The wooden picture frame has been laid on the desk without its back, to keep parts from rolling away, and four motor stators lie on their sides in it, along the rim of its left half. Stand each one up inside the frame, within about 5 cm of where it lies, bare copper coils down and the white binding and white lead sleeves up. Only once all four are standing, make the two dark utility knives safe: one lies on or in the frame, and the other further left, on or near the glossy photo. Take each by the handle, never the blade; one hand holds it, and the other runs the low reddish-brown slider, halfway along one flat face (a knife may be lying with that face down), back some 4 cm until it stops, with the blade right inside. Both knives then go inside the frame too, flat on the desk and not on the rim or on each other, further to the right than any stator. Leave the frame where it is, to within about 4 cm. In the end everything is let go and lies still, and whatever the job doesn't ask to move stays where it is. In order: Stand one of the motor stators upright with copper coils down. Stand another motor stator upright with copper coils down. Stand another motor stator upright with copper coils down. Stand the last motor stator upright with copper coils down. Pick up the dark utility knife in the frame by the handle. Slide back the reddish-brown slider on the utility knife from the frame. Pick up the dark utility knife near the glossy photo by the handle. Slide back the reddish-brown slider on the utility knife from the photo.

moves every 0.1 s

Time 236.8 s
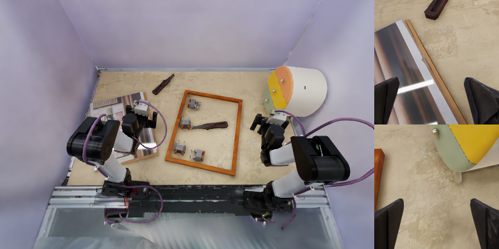C561 R600694364530523593595498470087 L450698378517528595597512479086

L501506497493497500492
L502513494485494499492
L510510493479493499494
L518501497477493498500
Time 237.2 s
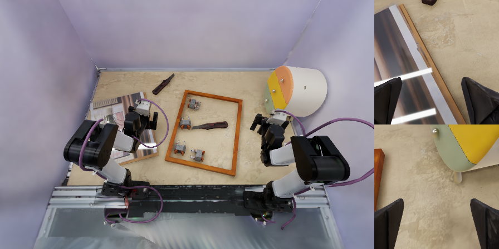C561 R600694364530523593595498470087 L452700377515539591597510480079

L524497497475493499500
L525501492470493500500
L523507485466493501500
L522507481465493502500
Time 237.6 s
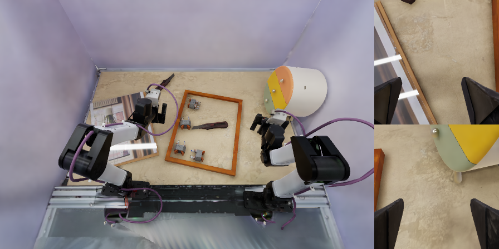C561 R600694364530523593595498470087 L463696378515557581598504480079

L521505479465493502500
L521507477464493503500
L520507475464493504500
L520505473464493505500
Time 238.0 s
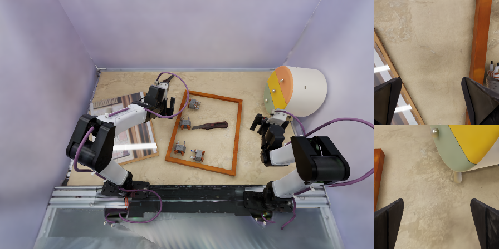C561 R600694364530523593595498470087 L472694376512578562598499482079

L521502473465493505500
L522499472465493504500
L523499471465493504500
L523498469465494504500
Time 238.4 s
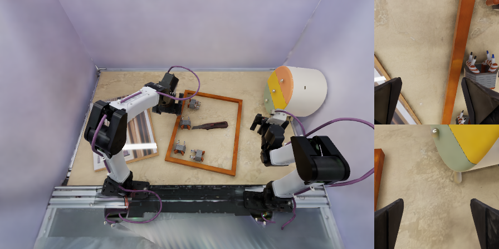C561 R600694364530523593595498470087 L480693374508591542599498486079

L525497468465494505500
L526496466465494505500
L524495466466494505500
L519494466468494505500
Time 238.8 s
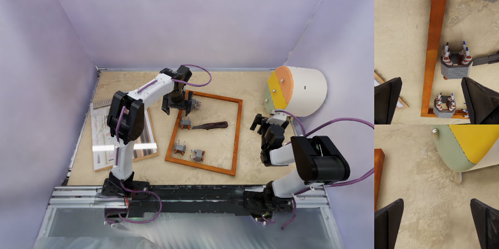C561 R600694364530523593595498470087 L492692372505599515599497490079

L513494466471494505500
L505494470478495504500
L503494475483497504500
L503495481487498504500
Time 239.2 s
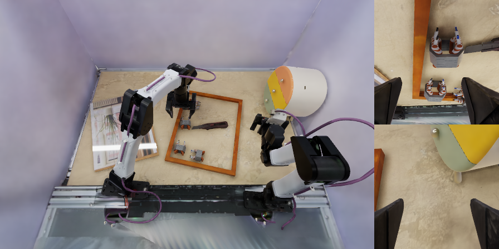C561 R600694364530523593595498470087 L495692368502600498600497494079

L506495489490499503500
L507498490490499503500
L505498490490499503500
L505498490491499503500
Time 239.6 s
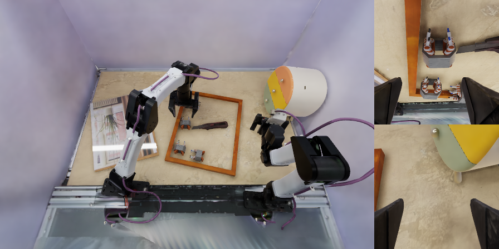C561 R600694364530523593595498470087 L499692369502600495600498493079

L505497490491499503500
L502496488492499503500
L500496487492499503500
L497497485493498503500
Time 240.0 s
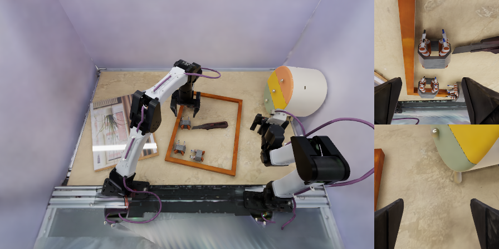C561 R600694364530523593595498470087 L500692370502600493600498493079

L497496487494498503500
L497497488495498502500
L497497489495499502500
L498498490495499502500
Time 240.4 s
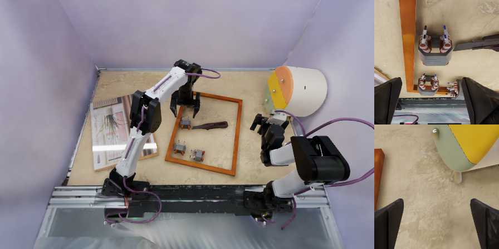C561 R600694364530523593595498470087 L500691368500599490600499494079

L498498492496500502500
L499499496
hold
hold
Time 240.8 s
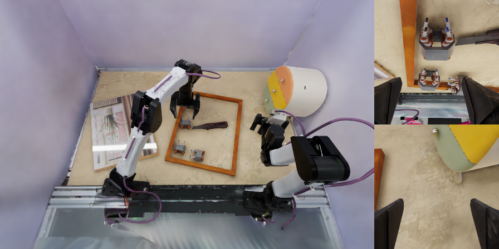C561 R600694364530523593595498470087 L499691366499599487600500494079

hold
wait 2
L507511508504499498500
L512519513506499496500
L513522514506499496500
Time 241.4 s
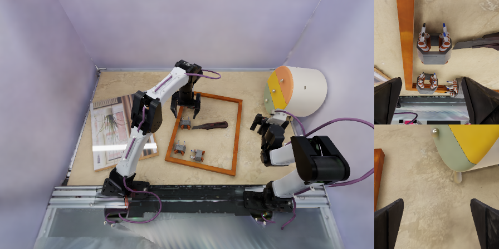C561 R600694364530523593595498470087 L501692368500599489600499495079

L508526507503500498500
L504525501500500500500
L501525496
L500523495498500501500
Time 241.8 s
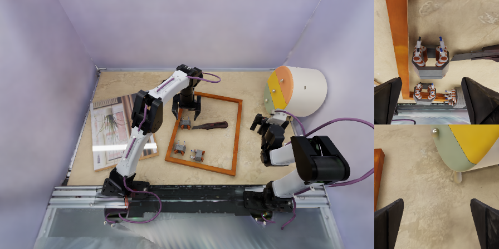C561 R600694364530523593595498470087 L501698368500599489600499495079

L500519496
L500516498499500500500
L500515498
L500515498
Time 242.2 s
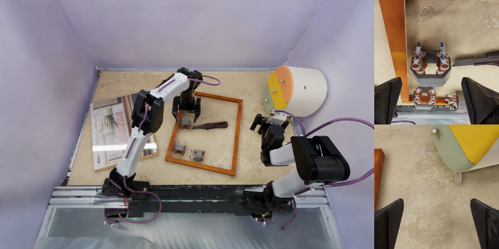C561 R600694364530523593595498470087 L501702367500599488600499495079

L499516497
L500514498499500501500
L500511499
L500508499
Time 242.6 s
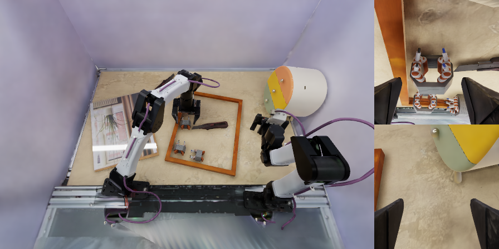C561 R600694364530523593595498470087 L501705367499599487600500495079

L501505500
L501503500
L501503500
L501503500
L501503500
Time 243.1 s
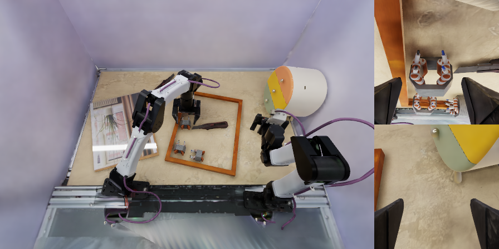C561 R600694364530523593595498470087 L501705367499599487600500495079

L500503499
L499502499
L498501499
hold
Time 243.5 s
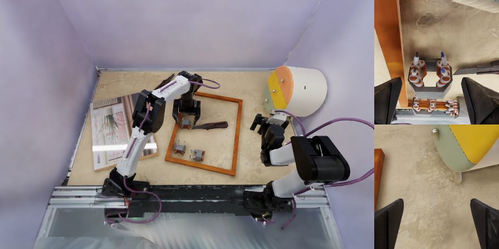C561 R600694364530523593595498470087 L501706367499599487600500495079

hold
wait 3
L499499500501500500460
L499499500501500500460
L500498501501500500460
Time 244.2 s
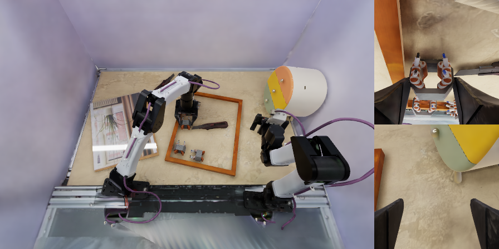C561 R600694364530523593595498470087 L501707366499599486600500495055

L500497501501500499460
L501497501501500499460
L501497501501500499460
L500487504503499501490
L500478508506498502490
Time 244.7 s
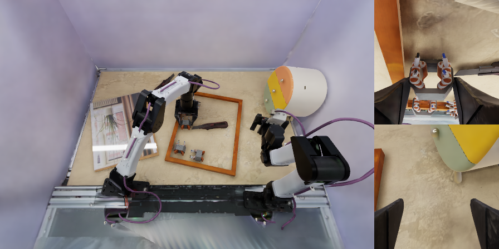C561 R600694364530523593595498470087 L501707366499599487600500495055

L499473513513495504490
L499469518521494506490
L503463517527493506490
L506458515531493505490
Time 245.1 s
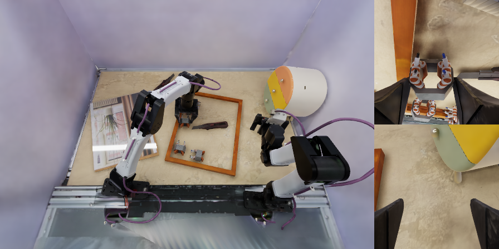C561 R600694364530523593595498470087 L500704368492600500600508500055

L509458514533494504490
L510463515534494503490
L509470517535493503490
L509474519536493502490
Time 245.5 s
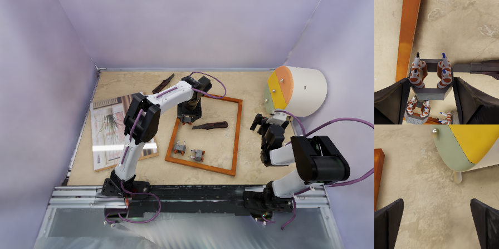C561 R600694364530523593595498470087 L503697367487596525599512505055

L509475522537492501490
L509473524538493500490
L510471526540492499490
L511470527541492499490
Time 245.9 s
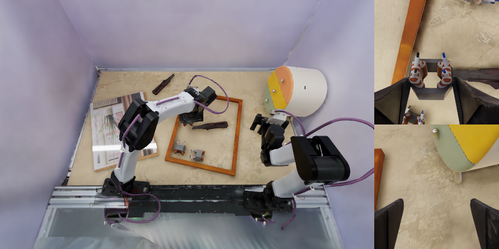C561 R600694364530523593595498470087 L504698367482586547598514511055

L511469527542492498490
L512469527542492497490
L510468527542492496490
L510465527543491495490
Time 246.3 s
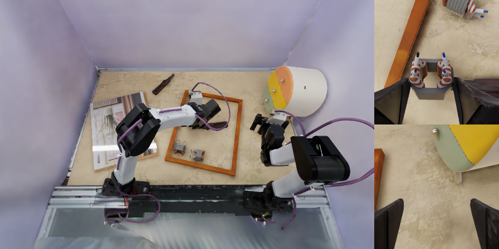C561 R600694364530523593595498470087 L506699367480570568598513516055

L510463527544491494490
L511461526545490493490
L509461524545489492490
L506460523545488492490
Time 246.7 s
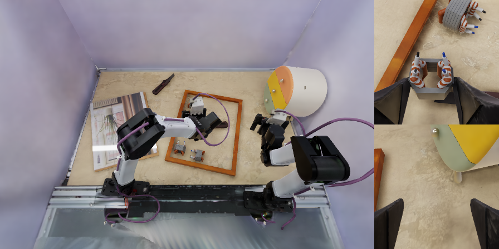C561 R600694364530523593595498470087 L507700369479552583598507520055

L501471517537489495490
L497481511528490498490
L496490507520491500490
L495496504515492502490
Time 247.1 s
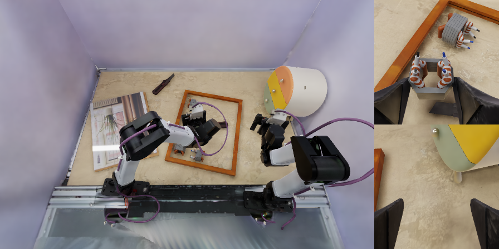C561 R600694364530523593595498470087 L507698371478532592597499524055

L495499503512493502490
L496498504511494502490
L496497505510494502490
L496496505509494502490
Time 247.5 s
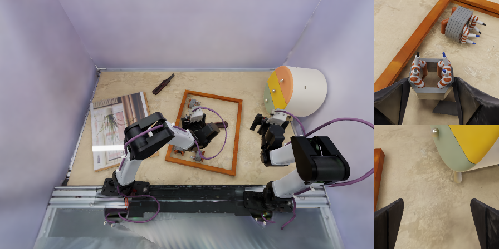C561 R600694364530523593595498470087 L506702370477529593597501524055

L497496504508494502490
L497496504508494502490
L496497503508494502490
L496496504508494501490
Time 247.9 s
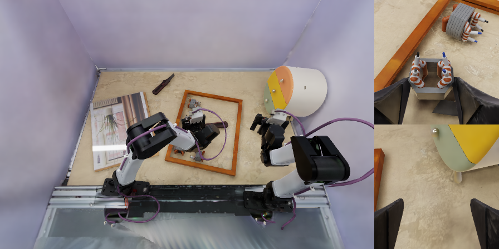C561 R600694364530523593595498470087 L506704370476528593597501525055

L496495504507495501490
L496495504506495502490
L496495503506495502490
L496495503506495503490
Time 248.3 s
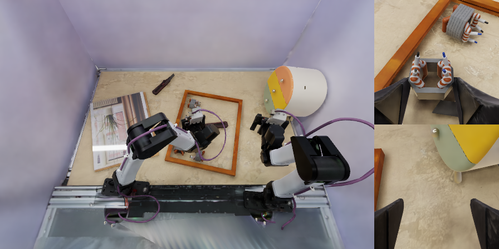C561 R600694364530523593595498470087 L506704370476527593597500525055

L496495503506495502490
L497495503505496502490
L497495503504497502490
L498495503502498502490
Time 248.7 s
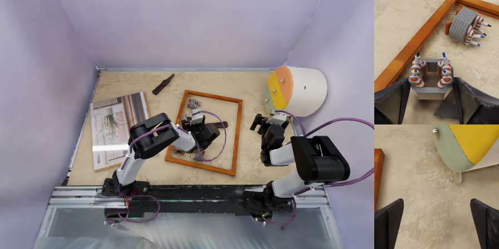C561 R600694364530523593595498470087 L505704370473523593596501528055

L499495502
L501495502
L502495502
L502496502
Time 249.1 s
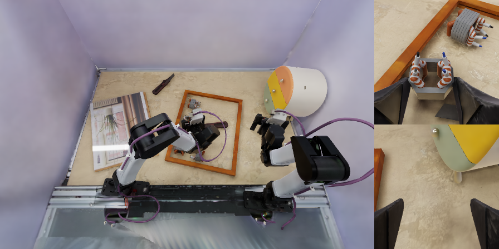C561 R600694364530523593595498470087 L505704370472522593596503528055

L502496502
L502497501
L502497500
L501498500
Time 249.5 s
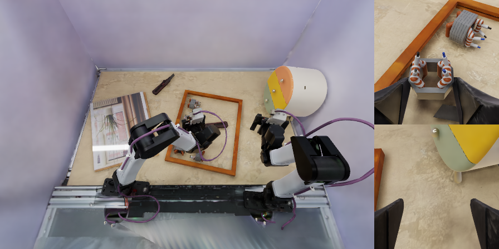C561 R600694364530523593595498470087 L505704371472522593596502528055

L501498500
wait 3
L501498500
L501498501
L501498501
L501498501
L501498500
L501498500501500499524
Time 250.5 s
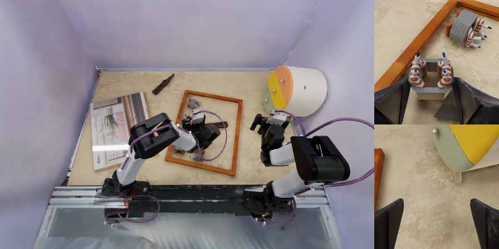C561 R600694364530523593595498470087 L505704371472522593596503528055

L501498500501500498524
L500498501501500499523
L501502500
L500505499
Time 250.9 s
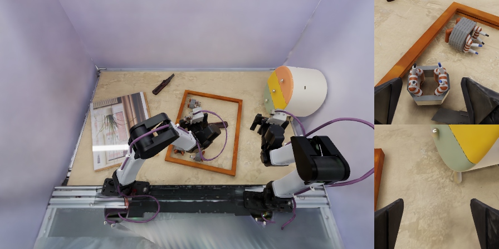C561 R600694364530523593595498470087 L505702371470519594595500530078

L500506498497502501500
L500507497497502501500
R486500505500492500491 L500497493497502502500
R472500509500484501491 L500488490497501502500
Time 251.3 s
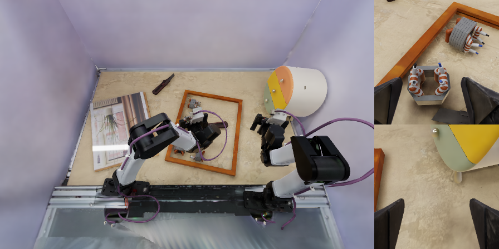C561 R600694364529523593596498471081 L505701371470520593595501530078

R459500514500477501493 L503476485494505501500
R450499517500472501500 L509467481491508500500
R460496516501478500500 L509475485491508500500
R459492520502477500500 L505482486488511500500
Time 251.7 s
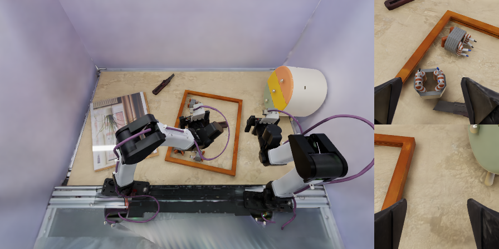C561 R589696366508526596600500491078 L507689367476524594597499525078

R457489522503476501500 L498491487484515501500
R463491519502480500500 L495500488485513502500
R463493517502481500500 L481500489485514504500
R465494515502481500500 L469503492485513506500
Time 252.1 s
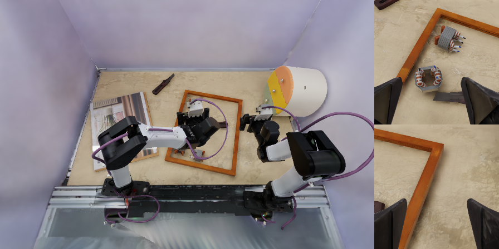C561 R579695370491525596600501509078 L506683364487533594599497514078

R463494516502480501500 L456506491483514509500
R471493514502484501500 L469505494487511507500
R470492514503484501500 L472505493487512506500
R468492514503483500500 L470511492486514507500
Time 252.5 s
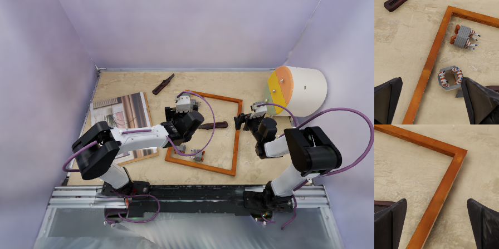C561 R572695373477525594597503523078 L494679364494541591600500507078

R463492516503481500500 L459516490483515508500
R470492513503484500500 L467513492486511507500
R470492512502484500500 L472510492487513505500
R469493512502483501500 L472514490486515505500
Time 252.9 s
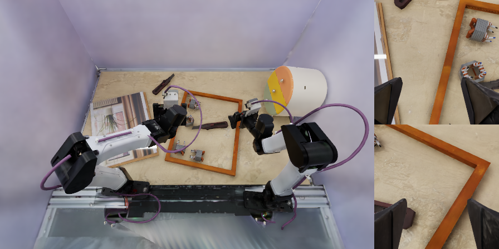C561 R564695376464524590593503537078 L483677363499548588600503499078

R465493515502481501500 L462517488483516505500
R471494512502484501500 L470513490487512504500
R470495510502483500500 L475511490487515503500
R468494510502482501500 L475514488486517502500
